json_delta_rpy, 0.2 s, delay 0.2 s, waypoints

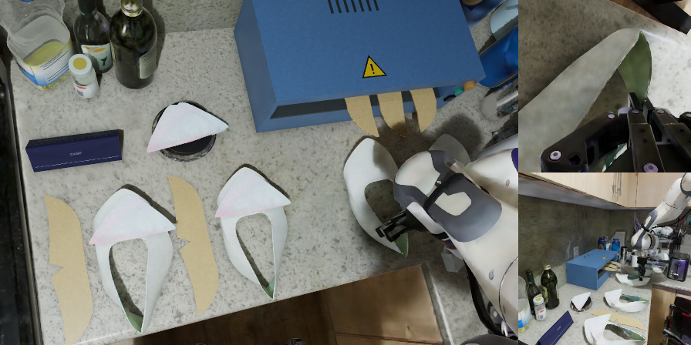R 437 -270 60, -10 18 -98, -50 84 21, 5. Camera 301 203 953, 27 -23 -94, -6 -97 22

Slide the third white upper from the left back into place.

{"arm": {"position": {"x": 0.2, "y": -1.0, "z": 9.8}, "rotation": {"roll": -0.7, "pitch": 0.1, "yaw": 0.1}, "grip": 0.00}}
